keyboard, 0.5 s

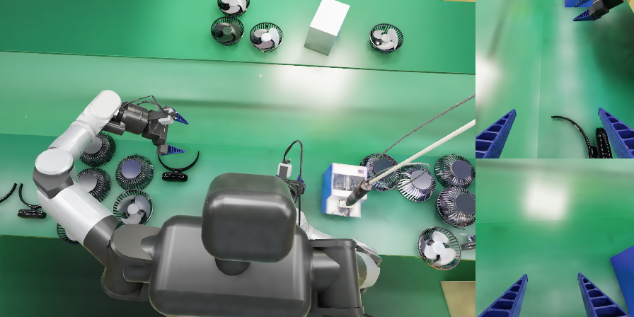R 197 1206 366, 30 61 73, 95 -20 -22, 60. L -176 1080 463, 79 62 -4, -6 1 -100, 102. Camera 1271, 0 94 34, 100 0 0

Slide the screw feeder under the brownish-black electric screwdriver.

esc
